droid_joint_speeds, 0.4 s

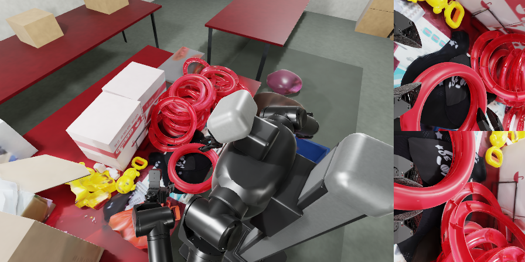R joints 28 -44 7 -133 -38 40 -9, 359 -197 74, 67 30 -68, 42 -91 1, 40. L joints 17 46 -3 -147 24 62 -26, 338 132 155, 41 -58 -71, -82 -58 -1, 59. Camera -45 357 1104, 38 -49 -79, -79 -61 0

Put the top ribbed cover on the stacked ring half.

[0.01, 0.00, 0.01, 0.00, 0.03, -0.03, 0.00, 0.36, -0.02, -0.01, -0.02, 0.00, 0.00, 0.01, 0.01, 0.36]
